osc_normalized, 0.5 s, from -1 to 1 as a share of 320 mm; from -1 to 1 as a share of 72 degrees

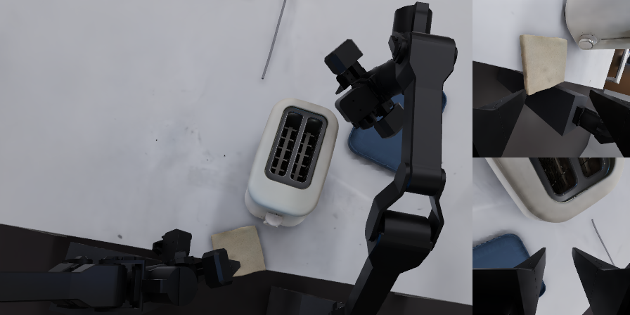R 452 -179 164, 9 32 -94, 56 76 32, 34. L 82 -6 72, 30 -64 -70, 30 -64 71, 85. Camera 78 -39 917, 27 6 -96, 21 -98 0

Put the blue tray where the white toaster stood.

[-0.039, -0.123, -0.089, -0.051, 0.083, -0.301, 0.21, -0.001, 0.000, 0.001, 0.000, 0.000, 0.000, -0.99]
